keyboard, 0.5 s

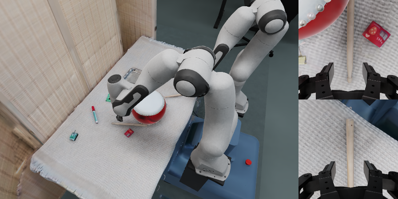R 272 1018 917, 1 100 -1, 18 -1 -98, 46. L -168 996 661, 0 100 -1, -6 -1 -100, 46. Camera 1092, 0 78 62, 100 -1 0

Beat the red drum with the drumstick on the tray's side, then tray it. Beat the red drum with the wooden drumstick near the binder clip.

R> a2 f30 s3 L> a1 f39 s3 x1
